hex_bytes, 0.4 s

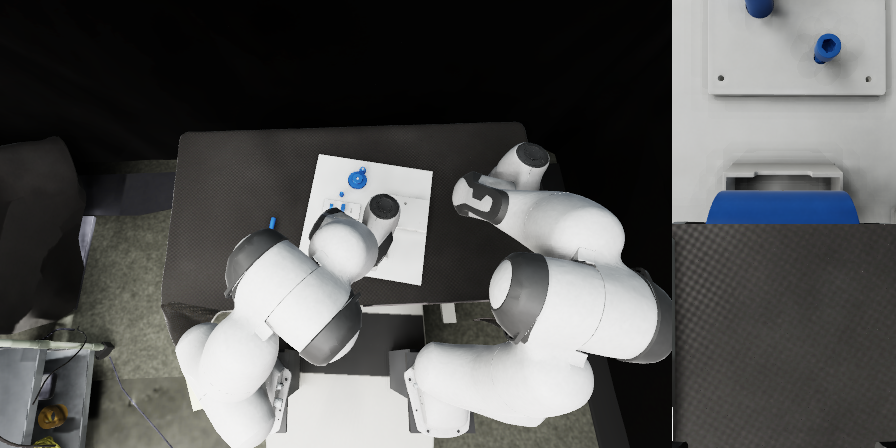R 413 1014 404, 0 100 0, 99 0 -17, 76. L 108 1111 326, 0 100 0, 18 0 98, 57. Camera 1173, 0 95 32, 100 0 0

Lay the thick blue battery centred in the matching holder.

7E98027F47FD80680B0247FA80B80E7FE8027F5CB7
